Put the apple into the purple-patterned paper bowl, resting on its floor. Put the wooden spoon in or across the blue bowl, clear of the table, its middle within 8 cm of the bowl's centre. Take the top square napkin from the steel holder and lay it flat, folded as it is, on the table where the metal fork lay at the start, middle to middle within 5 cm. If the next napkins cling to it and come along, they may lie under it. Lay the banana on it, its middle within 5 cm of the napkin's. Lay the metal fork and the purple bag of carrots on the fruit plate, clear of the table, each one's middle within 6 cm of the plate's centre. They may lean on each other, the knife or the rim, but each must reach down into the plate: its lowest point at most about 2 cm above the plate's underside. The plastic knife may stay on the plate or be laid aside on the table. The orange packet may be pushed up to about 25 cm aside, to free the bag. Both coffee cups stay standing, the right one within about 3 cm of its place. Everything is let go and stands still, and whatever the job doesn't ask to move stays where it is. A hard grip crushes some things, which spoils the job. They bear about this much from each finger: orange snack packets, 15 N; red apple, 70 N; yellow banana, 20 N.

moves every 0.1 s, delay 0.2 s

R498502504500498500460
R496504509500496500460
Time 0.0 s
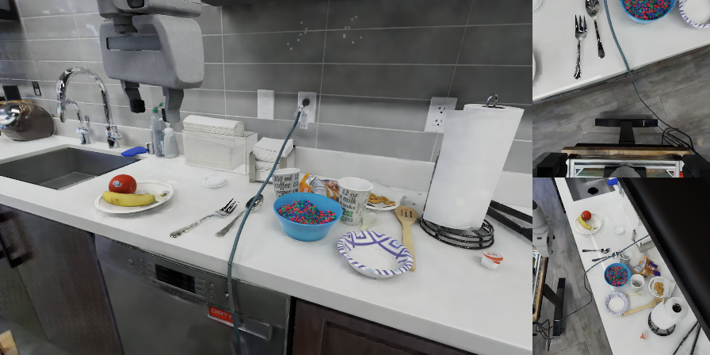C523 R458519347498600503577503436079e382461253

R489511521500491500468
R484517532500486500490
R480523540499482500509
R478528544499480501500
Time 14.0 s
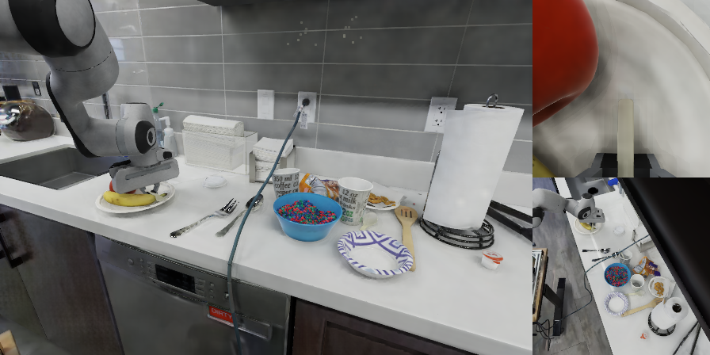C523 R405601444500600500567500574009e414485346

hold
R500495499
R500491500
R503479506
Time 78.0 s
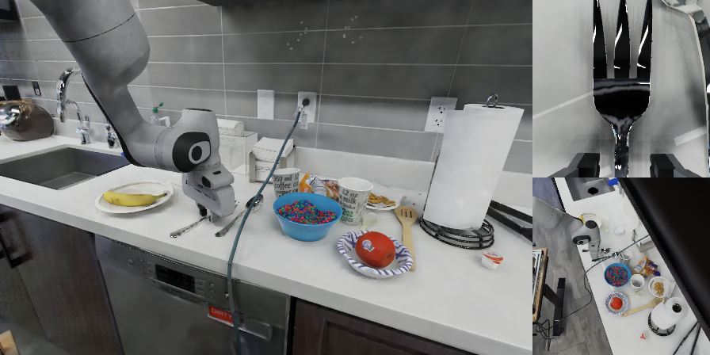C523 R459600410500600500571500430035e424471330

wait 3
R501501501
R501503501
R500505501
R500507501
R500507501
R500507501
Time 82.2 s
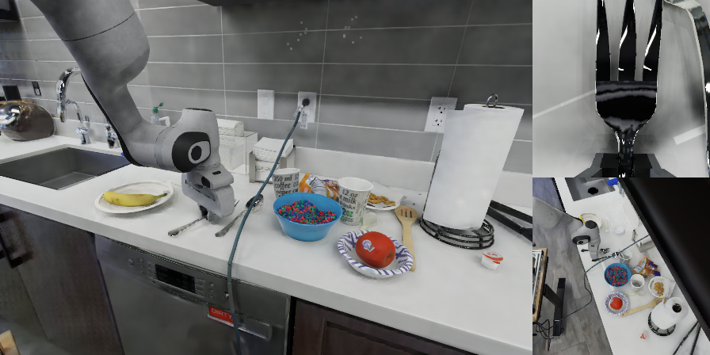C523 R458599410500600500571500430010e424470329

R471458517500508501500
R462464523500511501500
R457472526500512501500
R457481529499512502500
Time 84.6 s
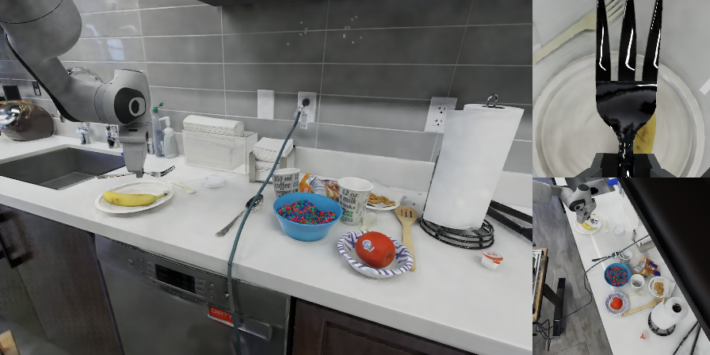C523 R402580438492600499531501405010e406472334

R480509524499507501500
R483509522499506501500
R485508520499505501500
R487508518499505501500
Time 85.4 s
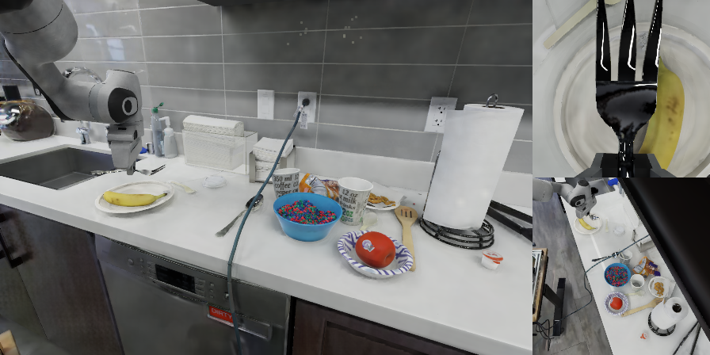C523 R393580444491600499523501403010e403475338

R493509514500503501500
R495508513500503501500
R496508511500503501500
R496508511
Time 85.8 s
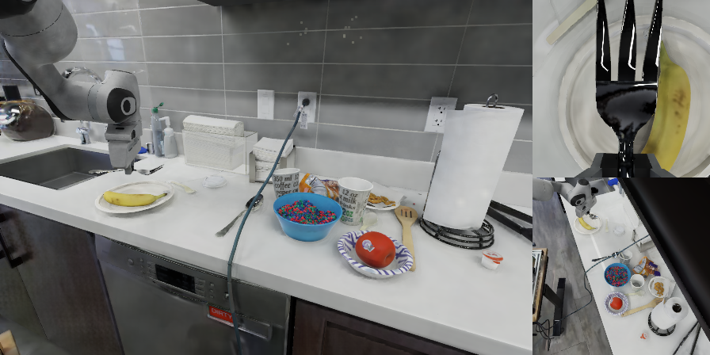C523 R391581445491600498522500402010e402476339

R496508511
R497507510
R497506508
R499503505
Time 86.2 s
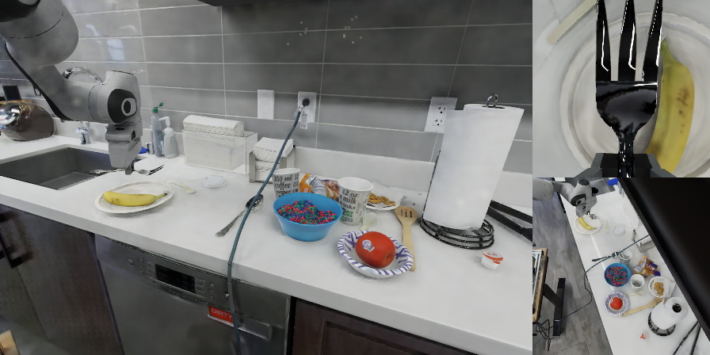C523 R391581447490600499520500402010e402477340

R500501502
hold
R500497498
R501497497
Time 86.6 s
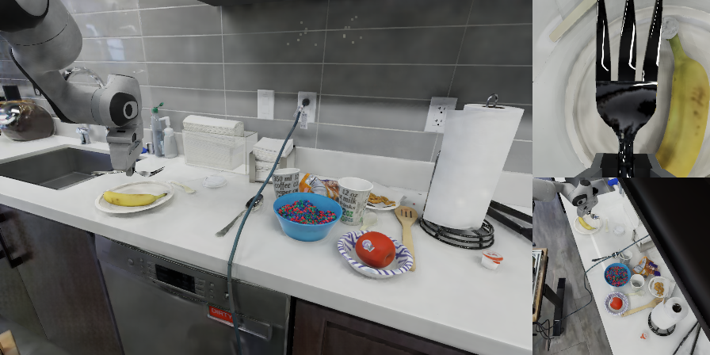C523 R390583449490600499519501402010e402479342

R501498497
R501498497
R501498497
R501498497
R501498498
R501498498
R501498498
R501499498
R500500498
R500500498
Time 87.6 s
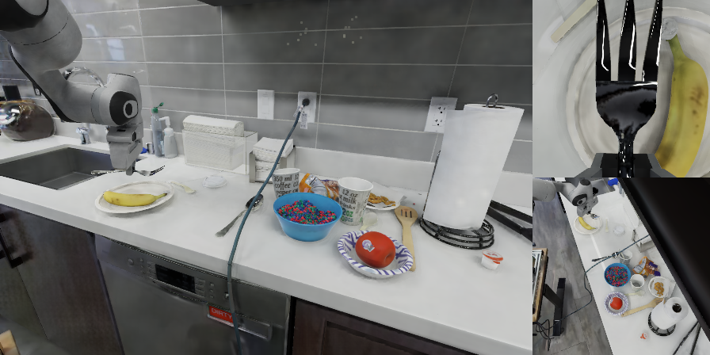C523 R390583449490599499519501402010e402479342

R500501498
R500501498
R500501498
hold
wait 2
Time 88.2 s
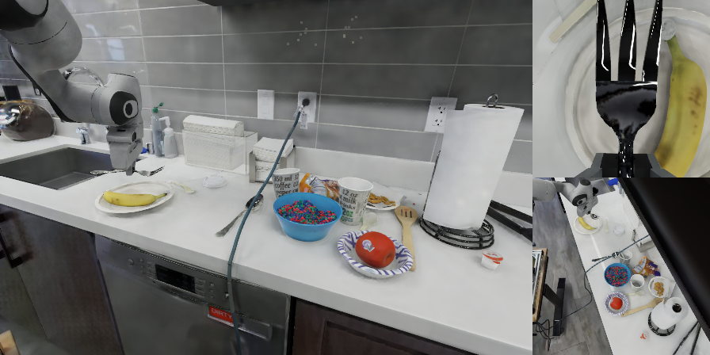C523 R390583448490599498519500402010e402479342

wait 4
R500503500
R500506500
R500513499
R500519499
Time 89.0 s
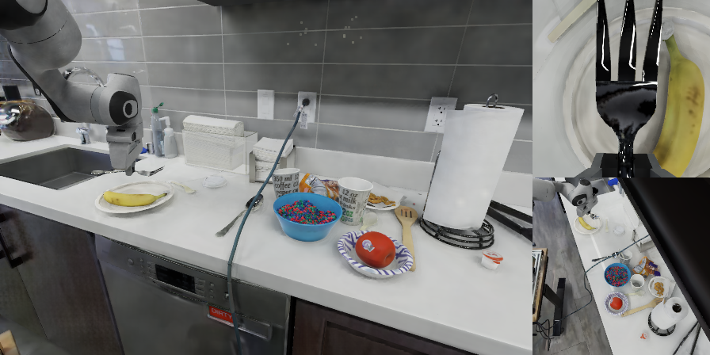C523 R390583448490599498519500402010e402479342

R500524500
R500526501
R500525503
R500521504
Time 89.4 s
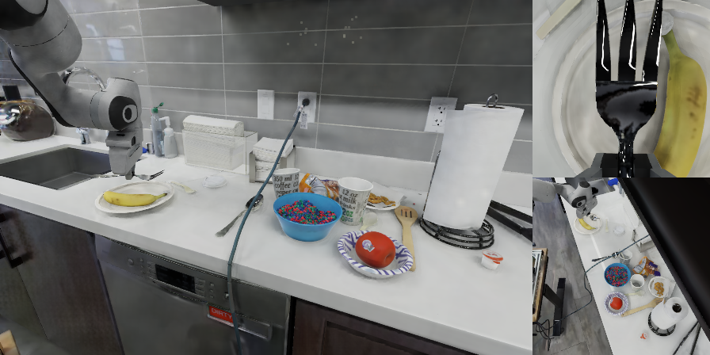C523 R390586446490600498519500402010e402479342

R500518505
R500516506
R500515506
R500515506
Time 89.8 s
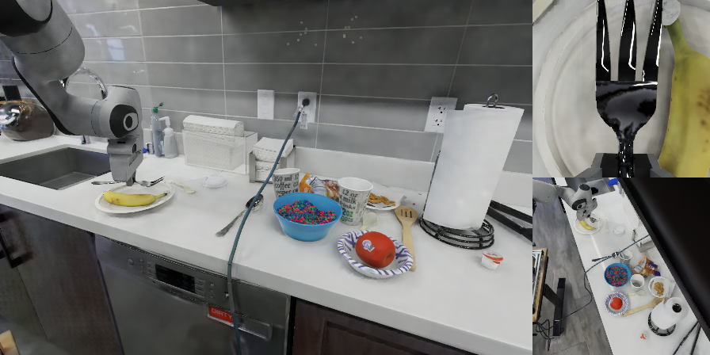C523 R390591446490600498519500402010e402481343

R500515506
R499514506
R499512506
R499509506
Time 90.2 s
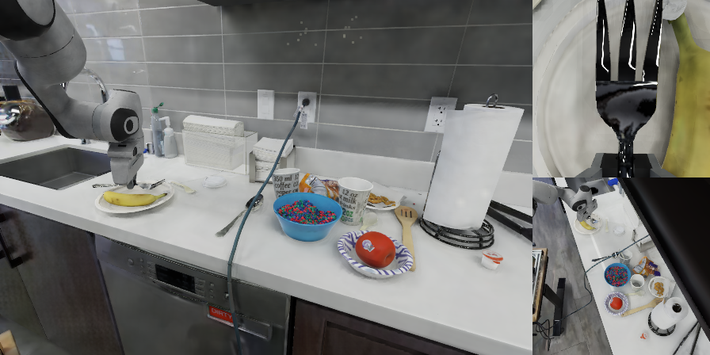C523 R391593446490600498518500402010e402482344

R500508506
R500507506
R500506506
R500505506
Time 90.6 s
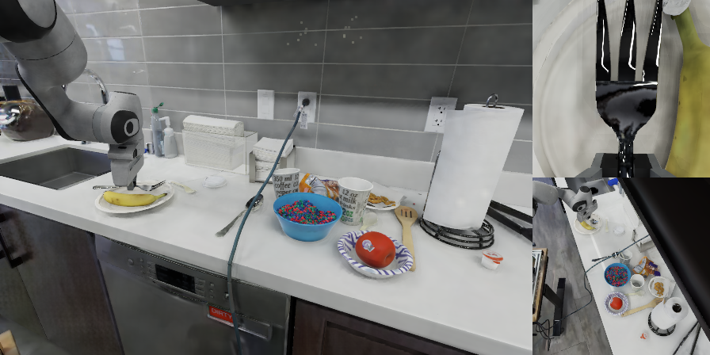C523 R390594446490600498518500402010e402482345

R499502506
R500500505
R500499504
R500499502
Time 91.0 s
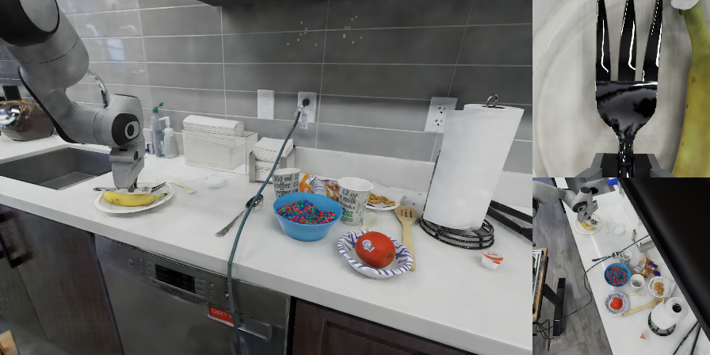C523 R390596446490600499519500402010e402483346

hold
hold
hold
hold
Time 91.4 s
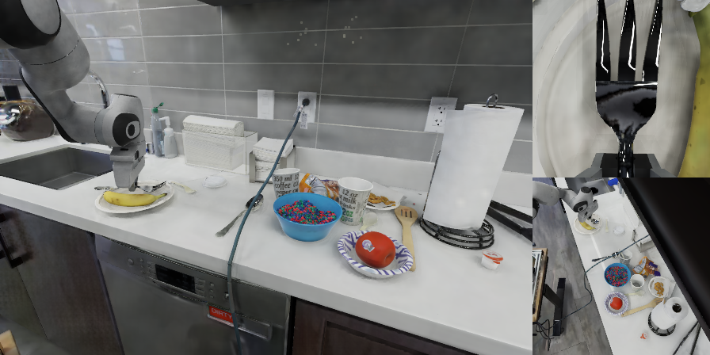C523 R390596447490600499519501402010e402484346

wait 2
R500499499499500500521
R500499499499500500521
R500499500500500500517
hold
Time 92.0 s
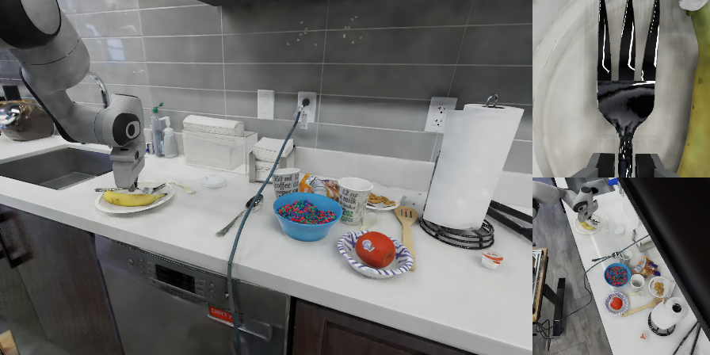C523 R390596447490599498519500402023e402484346

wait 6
R500496499
R500492499
R501479499
R502467500
R507450500500502499506
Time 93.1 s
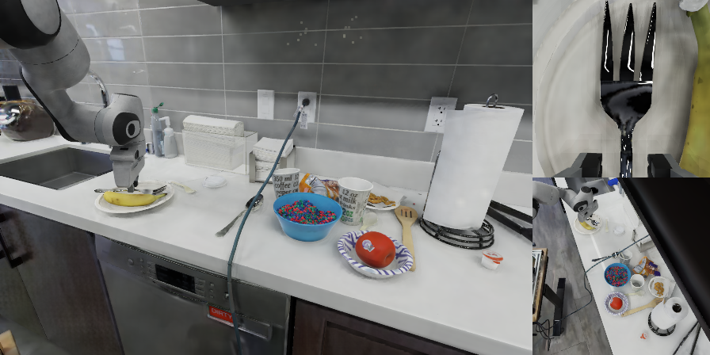C523 R390595447490599498519500402031e402484346

R512438500500503499506
R522430500501506497505
R529428500502508496500
R534428500503511495500
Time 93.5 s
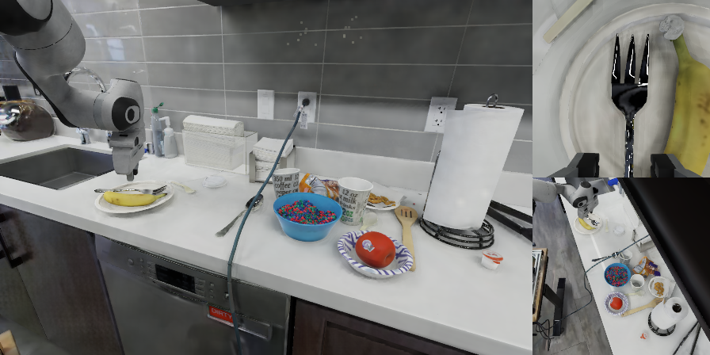C523 R392583449490599499519501402035e403479342

R537430501503512494500
R542439502503512493500
R548447503502512493500
R551465504502511493500
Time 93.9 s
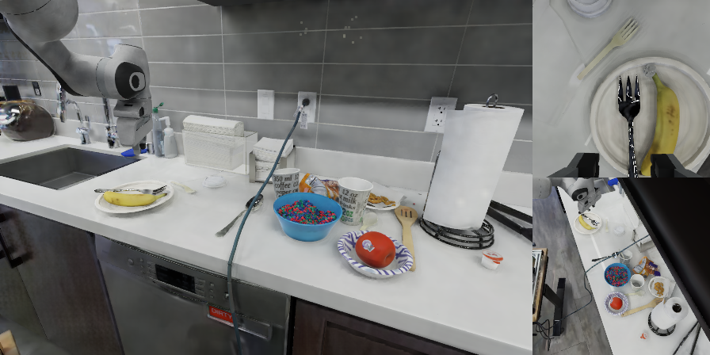C523 R401562451492600504511505401035e405473335

R553479505501511493500
R551489506501510493500
R550495506501509493500
R549498509501509493500
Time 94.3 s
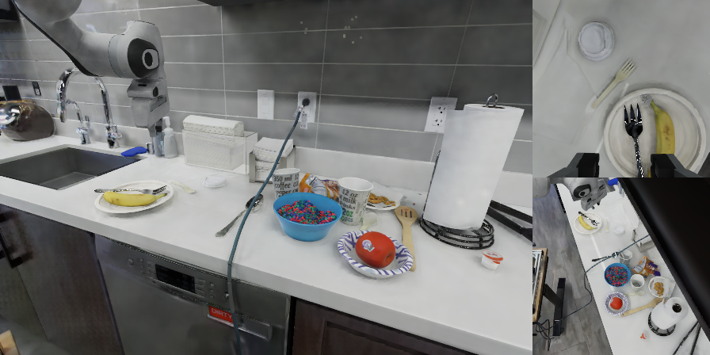C523 R416551453495600509503509400035e407470332

R550500511501509493500
R538502511501507494500
R538502512501507493500
R541502513501507493500
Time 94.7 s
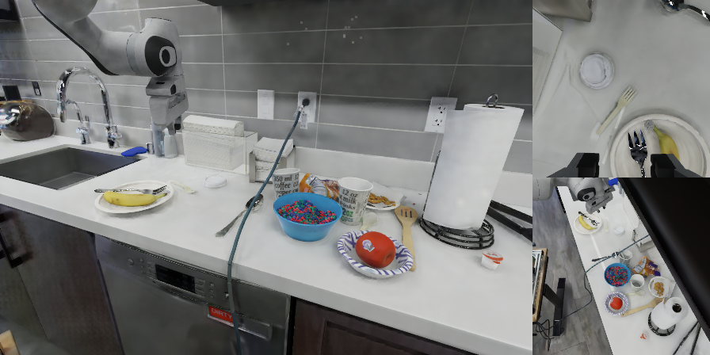C523 R430550454499599510496510401035e410471333

R546501514502507493500
R539500512502507494500
R541500512502507494500
R543500513502507493500
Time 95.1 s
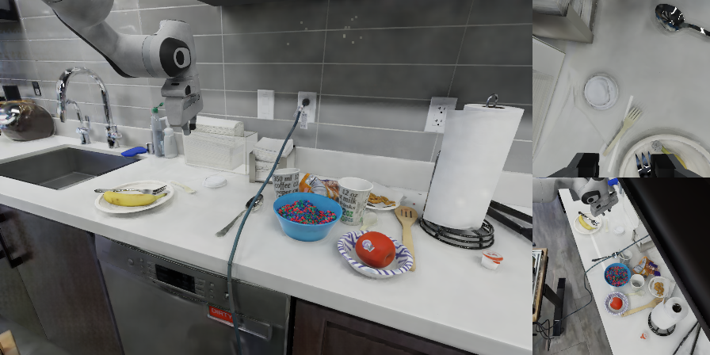C523 R441550456502599512491512401035e413473336

R547500514502507493500
R539500512501506494500
R541501513501506494500
R543501513502506494500
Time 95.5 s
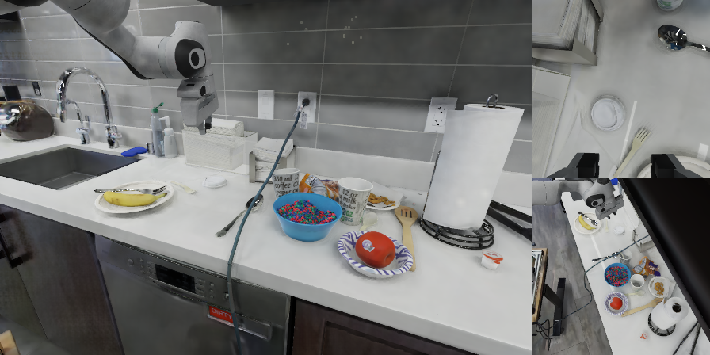C523 R453550458505599513486514402035e416476338

R548500514502507493500
R539500512501505494500
R540500512501506494500
R541500513501506494500
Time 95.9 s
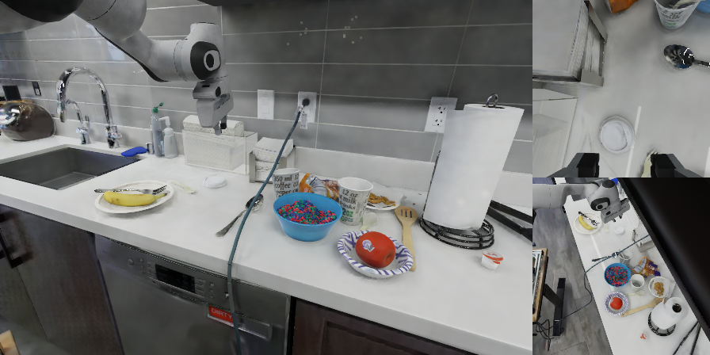C523 R464550460508599515481516403035e420480341

R544499513501506494500
R538499511501506495500
R535499511500505495500
R529499510500505496500
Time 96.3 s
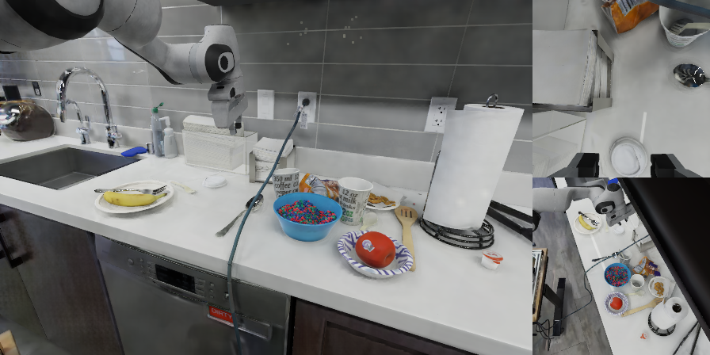C523 R476550463512598517477519405035e423485344

R526498510500504496500
R522498509500504496500
R519498507500504497500
R516498506500504497500
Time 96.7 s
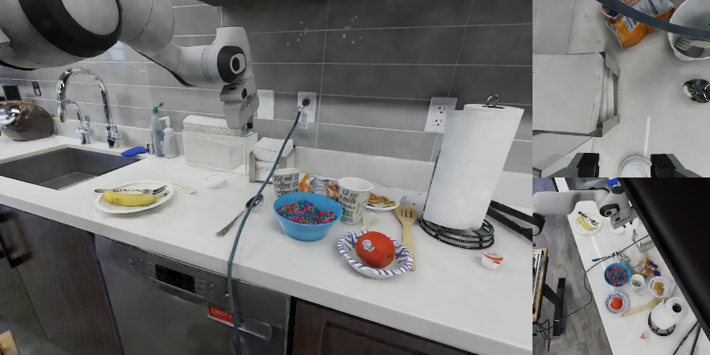C523 R484550464514597518474521406035e427489346

R511498505500503497500
R510498505500503497500
R509498505500503498500
R510498505500504498500
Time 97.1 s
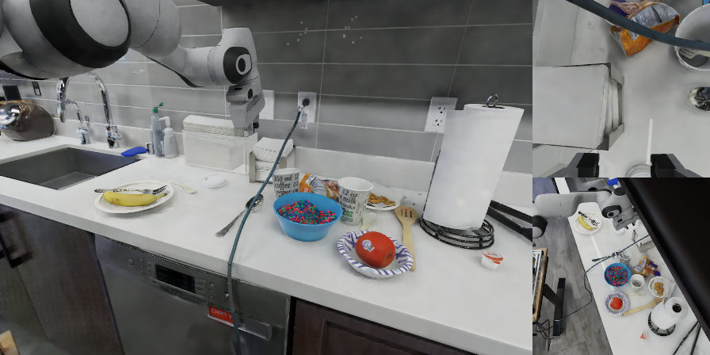C523 R488551465516597518473522406035e429492348

R512498504500504498500
R510498504499504498500
R507499503499503498500
R504499504499503498500
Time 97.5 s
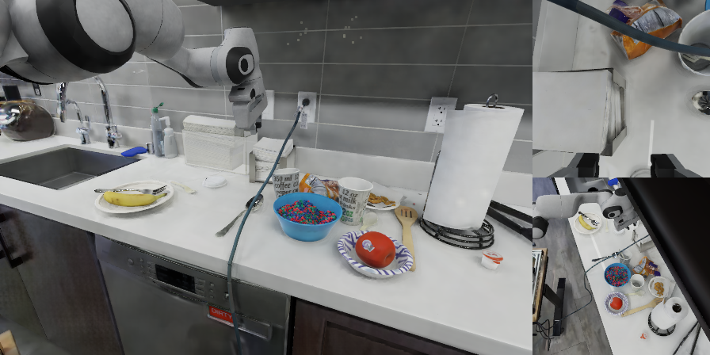C523 R491550466516597519473523406035e430494348

R502498503500503498500
R501498503500503498500
R501498502500503498500
R501498502500503498500
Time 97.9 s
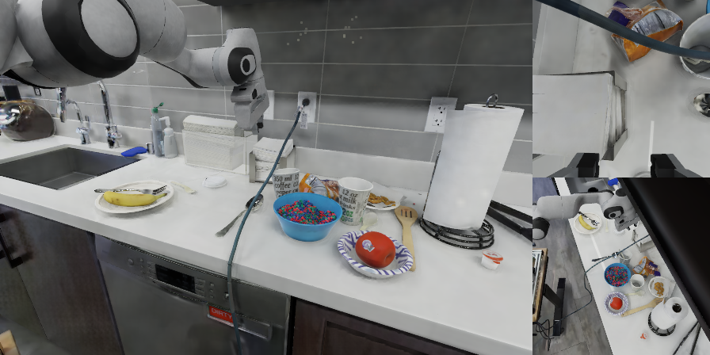C523 R492551466517597518472522407035e430495349

hold
hold
hold
hold
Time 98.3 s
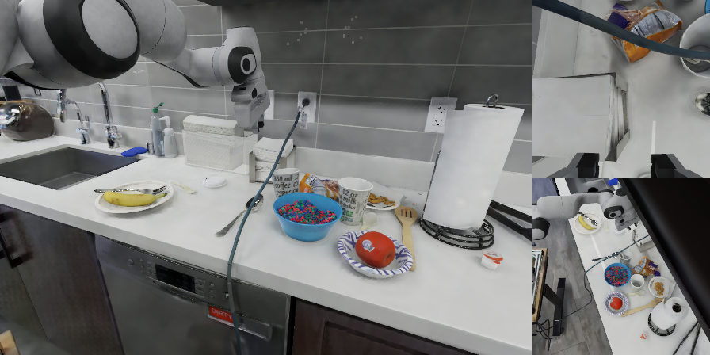C523 R492550467518597519470523407035e430496349

hold
hold
hold
hold
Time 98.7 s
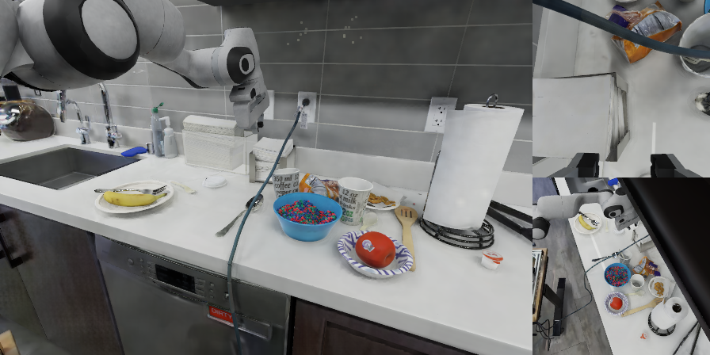C523 R492550467519597518470523407035e430496349

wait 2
R501503502501499501500
R501505504
R504513510504499503500
R506520517507498504500
R508528525510498505500
R510532529513498507500
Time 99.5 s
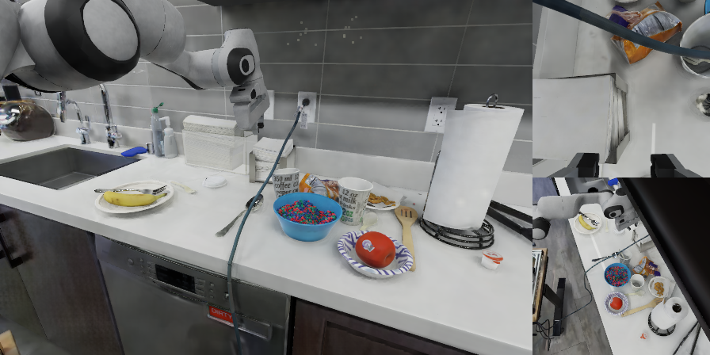C523 R492551467519597518470523407035e431497350

R509526525511498506500
R508523523511497506500
R507518521510496505500
R505514519509496505500
